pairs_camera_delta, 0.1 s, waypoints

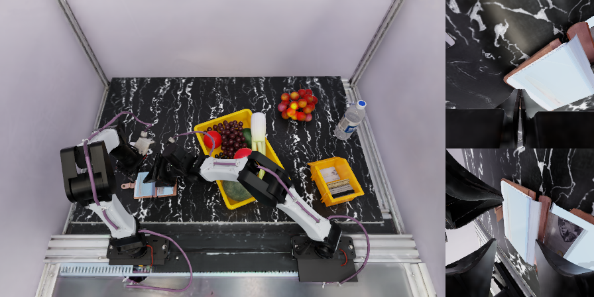R -262 120 1009, -80 15 58, 59 35 72, 45. L -334 111 1037, 19 49 85, 83 39 -41, 0. Camera 963, -1 -50 -86

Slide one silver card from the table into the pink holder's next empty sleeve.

R: position x=+15 y=-9 z=-7 rotation rx=+0.6 ry=-0.4 rz=+0.8 grip=+1 | L: rotation rx=+0.5 ry=+0.3 rz=-0.3
